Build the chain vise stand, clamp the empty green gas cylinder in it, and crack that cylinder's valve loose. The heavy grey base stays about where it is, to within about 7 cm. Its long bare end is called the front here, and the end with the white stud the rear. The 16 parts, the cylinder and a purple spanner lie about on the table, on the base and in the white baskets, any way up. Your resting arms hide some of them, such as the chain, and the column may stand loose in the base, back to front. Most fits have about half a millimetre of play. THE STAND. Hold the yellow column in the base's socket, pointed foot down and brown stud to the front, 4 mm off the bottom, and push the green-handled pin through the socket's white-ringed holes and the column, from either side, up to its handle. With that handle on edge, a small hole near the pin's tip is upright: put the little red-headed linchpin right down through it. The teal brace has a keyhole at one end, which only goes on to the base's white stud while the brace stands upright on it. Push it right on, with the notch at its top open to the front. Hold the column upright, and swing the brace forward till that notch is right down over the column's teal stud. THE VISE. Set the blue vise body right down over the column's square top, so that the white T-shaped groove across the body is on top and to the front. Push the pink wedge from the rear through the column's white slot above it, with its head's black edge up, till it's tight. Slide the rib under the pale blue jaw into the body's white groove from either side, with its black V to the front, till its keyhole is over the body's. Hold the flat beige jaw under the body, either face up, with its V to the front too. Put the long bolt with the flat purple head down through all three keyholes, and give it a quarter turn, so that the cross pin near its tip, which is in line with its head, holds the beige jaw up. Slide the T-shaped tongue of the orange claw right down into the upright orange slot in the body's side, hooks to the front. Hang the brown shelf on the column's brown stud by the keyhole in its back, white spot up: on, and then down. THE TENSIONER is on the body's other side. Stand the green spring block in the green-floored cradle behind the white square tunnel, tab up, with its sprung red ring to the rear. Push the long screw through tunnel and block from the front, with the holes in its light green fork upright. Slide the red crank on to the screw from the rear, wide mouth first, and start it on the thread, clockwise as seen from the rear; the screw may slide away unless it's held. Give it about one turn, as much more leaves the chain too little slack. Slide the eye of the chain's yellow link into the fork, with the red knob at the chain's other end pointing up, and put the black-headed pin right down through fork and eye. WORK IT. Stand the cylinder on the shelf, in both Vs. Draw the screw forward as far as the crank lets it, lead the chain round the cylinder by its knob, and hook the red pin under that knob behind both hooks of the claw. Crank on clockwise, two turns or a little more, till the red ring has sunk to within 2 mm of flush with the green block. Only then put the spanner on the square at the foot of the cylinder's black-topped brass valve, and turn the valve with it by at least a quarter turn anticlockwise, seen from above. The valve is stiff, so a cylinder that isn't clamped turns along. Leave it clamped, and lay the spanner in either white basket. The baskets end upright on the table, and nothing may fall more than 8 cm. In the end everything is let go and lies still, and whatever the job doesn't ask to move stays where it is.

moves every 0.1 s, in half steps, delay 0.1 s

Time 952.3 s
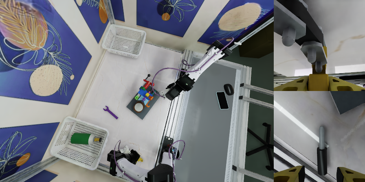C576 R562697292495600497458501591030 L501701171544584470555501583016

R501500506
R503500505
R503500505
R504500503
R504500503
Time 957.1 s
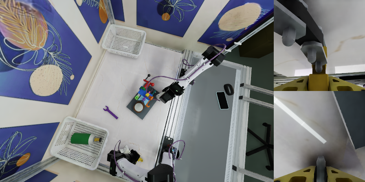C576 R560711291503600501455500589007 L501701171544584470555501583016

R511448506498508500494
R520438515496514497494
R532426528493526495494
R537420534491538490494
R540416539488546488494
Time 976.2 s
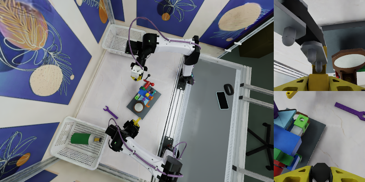C576 R495652302477566428403492524014 L496682236535586538428498570016

R476506462457496503490 L465460565502464488490
R478502464461494504490 L463458567502464488490
R479502466463494506490 L467456568502464488490
R481500468465494506490 L473456567500466486490
R487500469469494505490 L480462560500470486490
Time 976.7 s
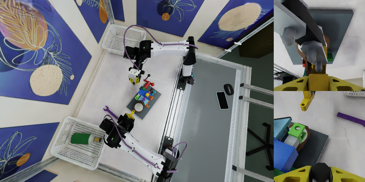C576 R492659298479555419403500525014 L487673248525585545416496554016

R489496470473494506490 L493470556499472484490
R493496470477494506490 L506482548497476481490
R497498471479494507490 L513488543497480481490
R499496471481494507490 L521498536495486483490
R499492471482494509490 L524506528495492483490
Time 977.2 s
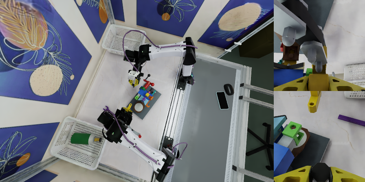C576 R491665296479550416404503526014 L484666258520585550409497542016

R499484469484494510490 L525510522494494485490
R501478468484492510490 L521512518496496487490
R503470470484492510490 L519512517496498489490
R504466474486492510490 L519512517497498491490
R504466476484492510490 L519510519497500491490
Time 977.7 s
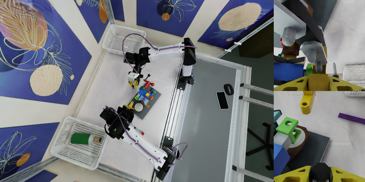C576 R490668295478549416404503527014 L487666261522585549408501539016

R506464477484492510490 L517512519497500493490
R506464477486492510490 L512512514499500494490
R506464477487492508490 L507512509
R506466479487492508490 L505512507
R507468485489494506490 L505512507
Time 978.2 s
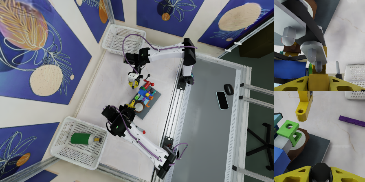C576 R490667294479547414403503525014 L489666263523584548408502539016

R503474492493498507490 L503512507
R503480496 L503512507
R502486500 L503510507
R502492500 L503510507
L501506504
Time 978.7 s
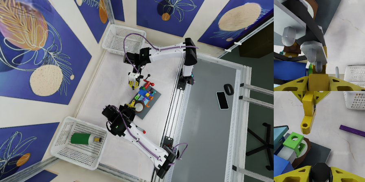C576 R491664292479542412403500524014 L489666263524585548408504539016

R500506502
R500506502
R500506502
R500506502
R500504502
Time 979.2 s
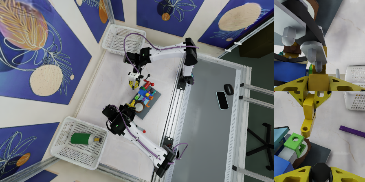C576 R491663292479542412403500524014 L489667263525584548408505539016

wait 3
L502500502
L505502507
L509504510500502500490
L510504512
L509504510
L505504505
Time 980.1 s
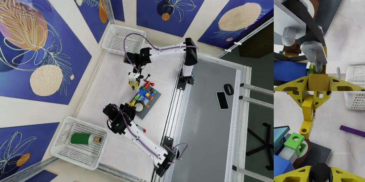C576 R491664292479542412403501524014 L490667265525584548408504540016

L504504503
L502504500
L502504500
L502504500
L502504500
hold
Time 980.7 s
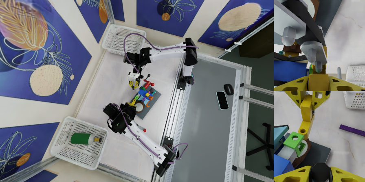C576 R491664292478542412403500524014 L490667265525584548408504540016

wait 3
L502498502
L503498505500502500490
L505498507
L505498509500504500490
L504498511
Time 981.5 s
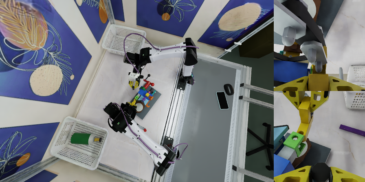C576 R491664292478542412403500524014 L491668266526584548409505540016

L506496513500504500490
L508494515
L508494515502506502490
L508496515
L508496515500506502490
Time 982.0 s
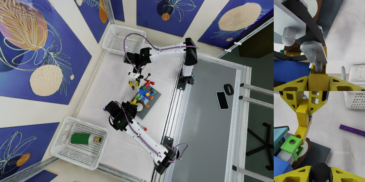C576 R491664292478542412403500524014 L492668267526584548409505542016

L506496513
L503496509
L501496504
L500496500
hold
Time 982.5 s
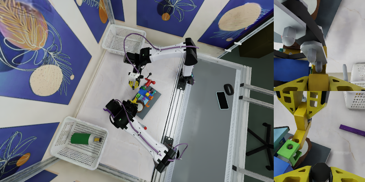C576 R491664292478542412403500524014 L493668269527584548410504544016

L503498496
L503498496
hold
hold
hold
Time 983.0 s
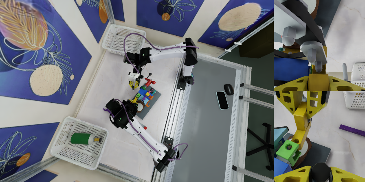C576 R491664292478542412403500524014 L493667270527584548410504544016

hold
hold
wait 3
L498500500
hold
L498498500
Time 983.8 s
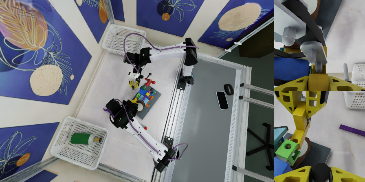C576 R491664292478542412403500524014 L493667269527584547410505544016

L498498502
L497498504502498500490
L499498504
L499498504
L501498506
L501498508
L503498509
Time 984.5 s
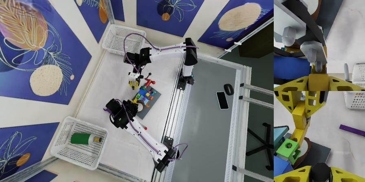C576 R491664292478542412403500524014 L494667269527584546410505544016

L502498511502500500490
L502498512
L502498514504500501490
L501498516504502501490
L501498516
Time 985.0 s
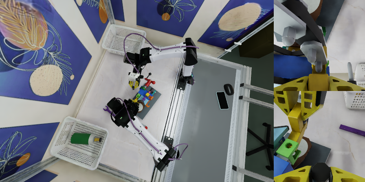C576 R491664292478542412403500524014 L495667270528584546411505546016

L501498518
L502498514
L498498512
L494498511
L494498509
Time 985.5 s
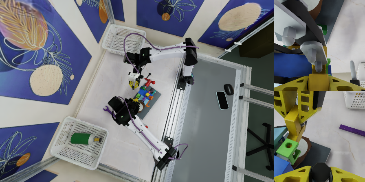C576 R491664292478542412403500524014 L496667272529584546412505547016

L494498509
L494498509
L494498509
L494498509
L497498508
L497498506
L499498504
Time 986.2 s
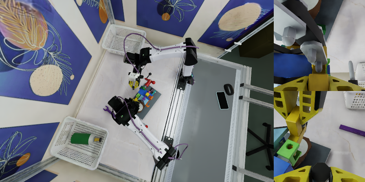C576 R491664292478542412403500524014 L496667272528584546411505546016

hold
hold
hold
hold
hold
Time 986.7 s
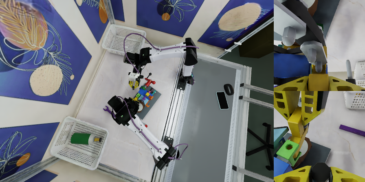C576 R491664292478542412403500524014 L495667273528584547411503546016

R503486494502498498490
R506470489505496497490
R511450480509494495490
R519446473513494494490
R528454464514494490490
R534464463514494486490
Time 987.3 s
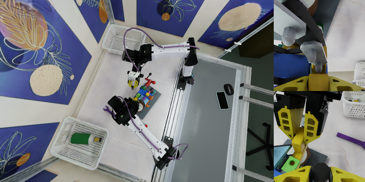C576 R490652289479544413402496522014 L495667273528584547411503546016

R536484463510498485490
R536498467508500487490
R530508475506502487490
R528512480506504489490
R523514485503504492490
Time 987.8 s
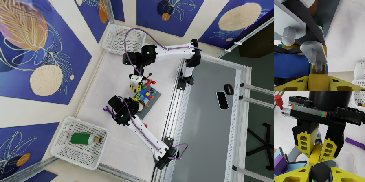C576 R495648282483549414402498518014 L495667273528584547411503546016

R520518487503504494490
R512512490
R503512492
R501514494
R501518496
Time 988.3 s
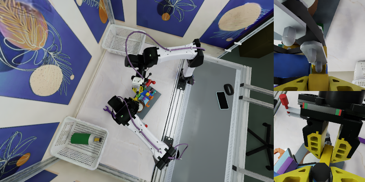C576 R499650280485550415402503519014 L495667273528584547411503546016

R501514496
R499506496
R499502496
R501500496
R501502496
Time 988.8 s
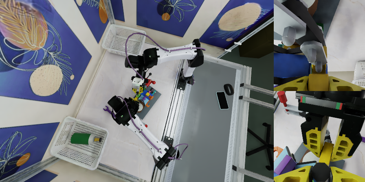C576 R498652280485550415402503519014 L495667273528584547411503546016

R503502496
hold
hold
hold
hold
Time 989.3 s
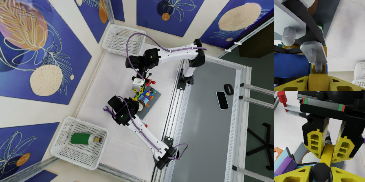C576 R499652280483551415402501520014 L495667273528584547411503546016

hold
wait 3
R502502498
R502502498
R503504496
R501504496500498498490
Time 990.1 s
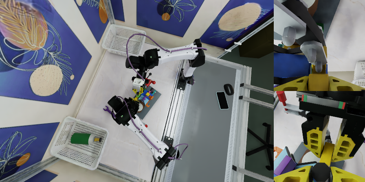C576 R499652280483551415402501520014 L495667273528584547411504546016

R500506498
R498508500
R498510500501500496490
R498514500
R498516500498500498490
R498516500
R498514500498500502490
R496506501497500506490
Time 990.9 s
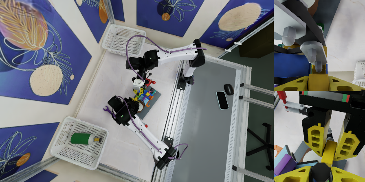C576 R499654279484551415402502520014 L495667273528584547411504546016

R498504502495500505490
R498500502495500507490
R498500502495500505490
R498502502495498505490
R498506502495498503490
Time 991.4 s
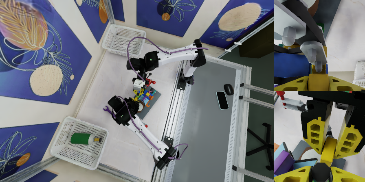C576 R499657279483550415402500520014 L495667273528584547411504546016

R498512502
R498512502
R498512502
R498512502
R498512502
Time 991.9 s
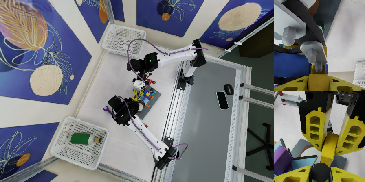C576 R499660279483550415402500520014 L495667273528584547411504546016

R498506502
R496506501
R498506502
R498506502
R498506502
R498506502
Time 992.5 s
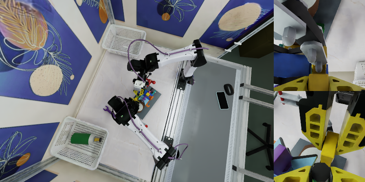C576 R500660279482550415402499520014 L495667273528584547411504546016

R498506500
R498504498
R498504498
R498504498
R498504498
R498504498
R498504498
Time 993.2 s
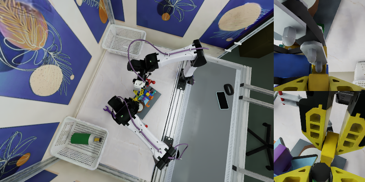C576 R499660279482549415402499520014 L495667273528584547411504546016

R498504498
R498504498
hold
R498504500
R498504500
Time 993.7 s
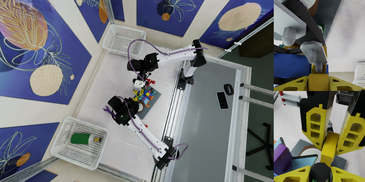C576 R499660280483548414402499519014 L495667273528584547411504546016

R498504500
R498504500
R498504502
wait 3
R498504502
R498506502
R498508502
R500510502
R500510502
R500510502
R500510502
R500510502
R500510502
R500510502
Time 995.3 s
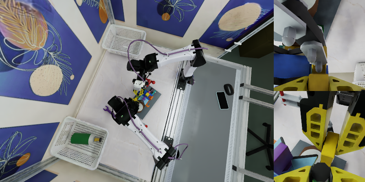C576 R499661279483547413402499519014 L495668272527584546411504546016

R500508502
R500508502 L502498502
R500508502 L502498502
R500508502
R500508502
R500504502
R500500500500500500490
R500500500500500500518
R500500500500500500518
R500502500500500500515
R504496501 L496502497
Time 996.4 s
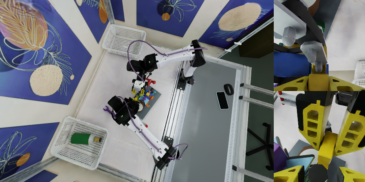C576 R499662279483547413402498518031 L496667273529583548411504546016

R504488501 L496502497
R504488501 L496502497
R506476511 L496502497
R509464522 L496502497
R507454532 L496502497
R506442539498502500500 L498502498
R494456550490506498500 L496502497
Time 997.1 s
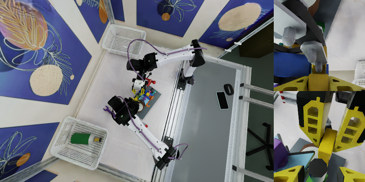C576 R499660281483548414402498518031 L496667273529583548411504546016

R489476553483506495500 L496502497
R494488538483504493500
R490502527483502493500
R489512516485498493500
R489518516487498492500
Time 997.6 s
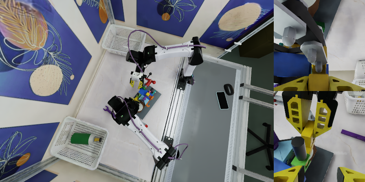C576 R495657291478543412403498524031 L496667273529583548411504546016

R490514513489498494500
R492508511490500496500
R495502507492498499500
R495506505494498501500
R493512507
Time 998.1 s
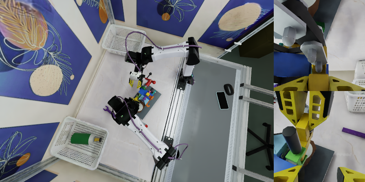C576 R493661292479541411403502524031 L496667273529583548411504546016

R491514507
R493516507
R495512505494500499500
R497508506494500497500
R499504504494500497500
